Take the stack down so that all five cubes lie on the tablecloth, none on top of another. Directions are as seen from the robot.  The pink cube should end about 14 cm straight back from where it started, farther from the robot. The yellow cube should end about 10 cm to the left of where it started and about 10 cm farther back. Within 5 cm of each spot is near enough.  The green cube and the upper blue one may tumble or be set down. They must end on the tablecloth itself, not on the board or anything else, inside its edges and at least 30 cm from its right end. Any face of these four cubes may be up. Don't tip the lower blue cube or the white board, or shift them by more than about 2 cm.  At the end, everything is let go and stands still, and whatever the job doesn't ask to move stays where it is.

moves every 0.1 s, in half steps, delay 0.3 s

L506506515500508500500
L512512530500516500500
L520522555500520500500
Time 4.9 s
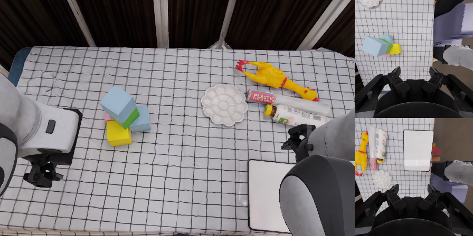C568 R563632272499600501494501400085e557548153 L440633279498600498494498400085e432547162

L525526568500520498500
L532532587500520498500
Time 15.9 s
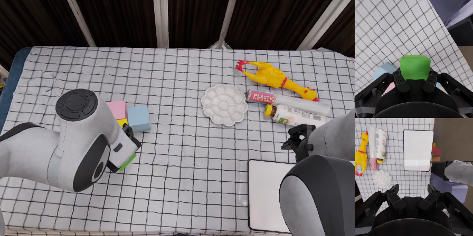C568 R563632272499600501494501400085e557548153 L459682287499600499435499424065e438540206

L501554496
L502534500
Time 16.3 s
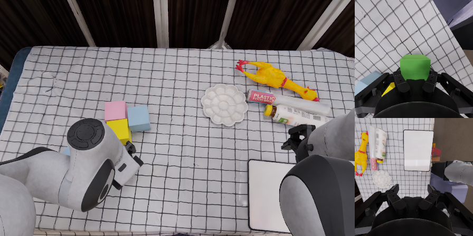C568 R563632272499600501494501400085e557548153 L460694283500600499435499424065e440542216

L499506502502500500520
L498502500502500500520
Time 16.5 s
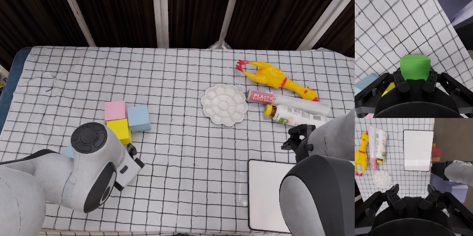C568 R563632272499600501494501400085e557548153 L460698283500600499435499424065e441543220

L500500500500500500513
hold
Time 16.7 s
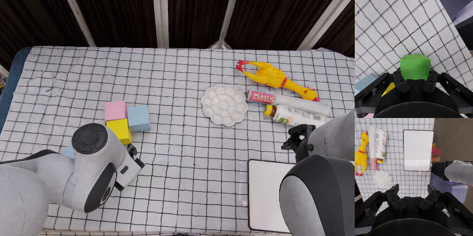C568 R563632272499600501494501400085e557548153 L460698283500600500435500424072e441544221

hold
hold
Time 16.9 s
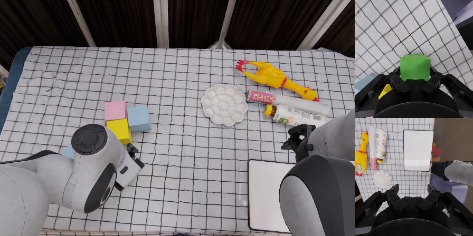C568 R563632272499600501494501400085e557548153 L460699283500600500435500424083e441544221

hold
L500482500
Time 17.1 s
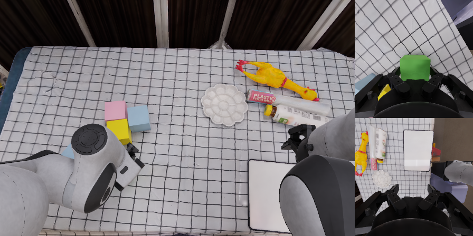C568 R563632272499600501494501400085e557548153 L460699283500600500435500424085e441544221

L500464500
L497434505500504500500
L496418509500506500500
L490424550500516500500
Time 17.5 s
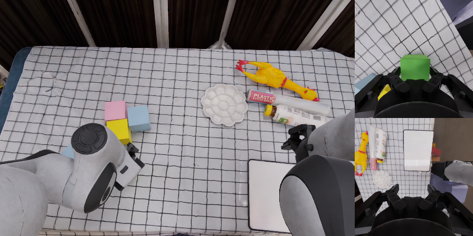C568 R563632272499600501494501400085e557548153 L460697283500600500435500424085e441543219

L482438587500528500500
L475478615498532500500
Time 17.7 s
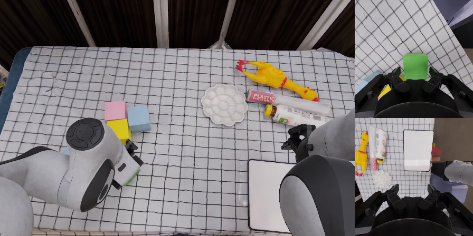C568 R563632272499600501494501400085e557548153 L459687285500600501433500426085e438541209

L474502620498532500500
L478520619498532500500
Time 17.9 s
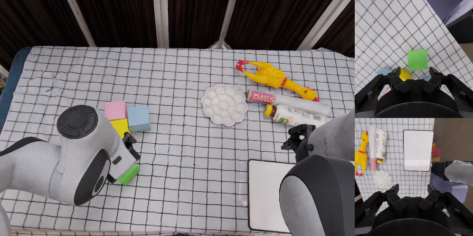C568 R563632272499600501494501400085e557548153 L459681290500600501428501431085e437540207

L478520617498532499500
L481518604498532499500
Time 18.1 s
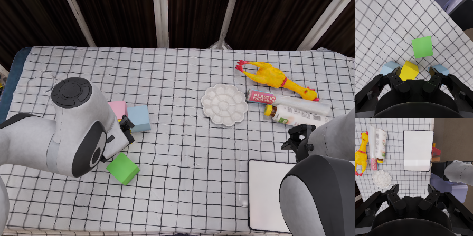C568 R563632272499600501494501400085e557548153 L456679302500600501420500440085e438542214

L484518593500530498500
L489514573500530500500
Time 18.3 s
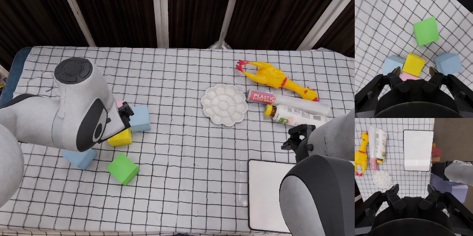C568 R563632272499600501494501400085e557548153 L453682318499600500411500454085e439546227

L490512560500532500500
L492506543498532500500
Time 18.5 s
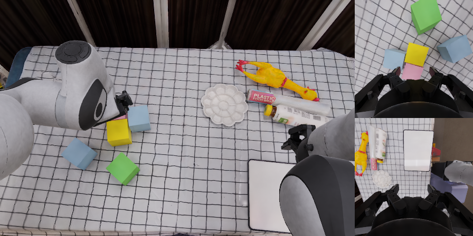C568 R563632272499600501494501400085e557548153 L451683326500600500408500462085e439549233

L494504532500532500500
L498502515500518500500
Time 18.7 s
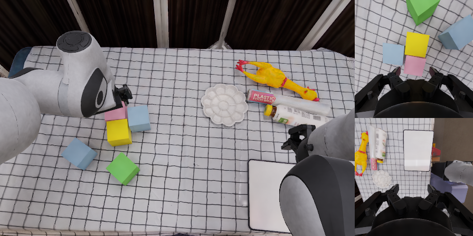C568 R563632272499600501494501400085e557548153 L450685333500600501404500473085e439552239

L501502504
hold
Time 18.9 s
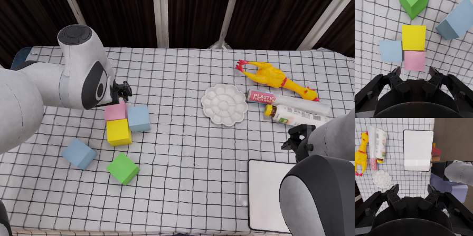C568 R563632272499600501494501400085e557548153 L449685337500600500401500485085e439553242

hold
hold
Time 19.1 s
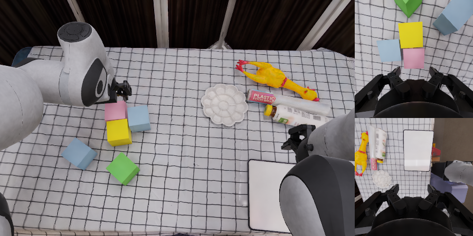C568 R563632272499600501494501400085e557548153 L449685338500600500401500490085e439554243

hold
L504522507
L507544513500502498500
L505562511
L501560506
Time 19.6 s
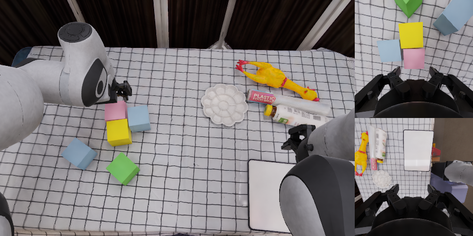C568 R563632272499600501494501400085e557548153 L449686338500600500401500490085e439555244

L500536502
L502522501
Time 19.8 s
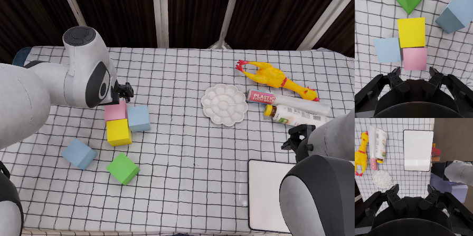C568 R563632272499600501494501400085e557548153 L450691339500600500400500491085e439557247

L500508502500502500460
L499502502500500500460
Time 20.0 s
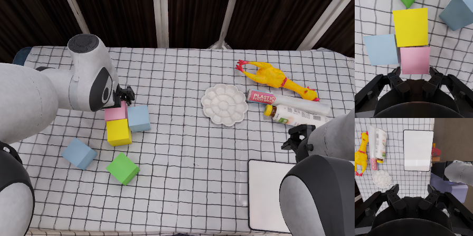C568 R563632272499600501494501400085e557548153 L450697339500600500400500491085e439560250

L499500502500500500460
L498498500500500500460
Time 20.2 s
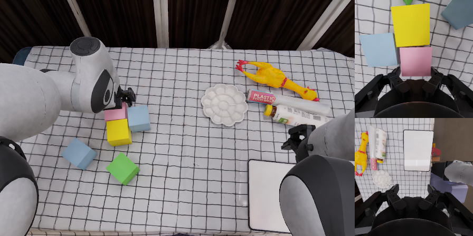C568 R563632272499600501494501400085e557548153 L450699339500600500400500491083e439561251

L500500498500500500460
L500500498500500500460
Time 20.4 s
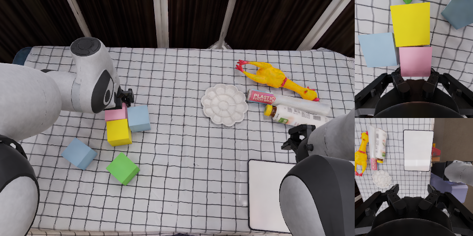C568 R563632272499600501494501400085e557548153 L450699340500600500400500491068e439561251

L500500498500500500460
L492490508500500500460
